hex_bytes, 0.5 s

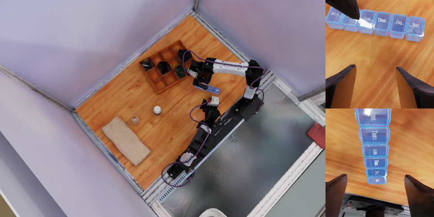R 300 1387 522, 0 100 -2, 32 2 95, 73. L 313 1408 410, 11 30 95, 99 0 -12, 46. Camera 1467, 1 97 24, 100 -1 0

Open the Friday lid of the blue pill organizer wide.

7FD7FD7FB80080080030279387A84C7DF7D681D7E6
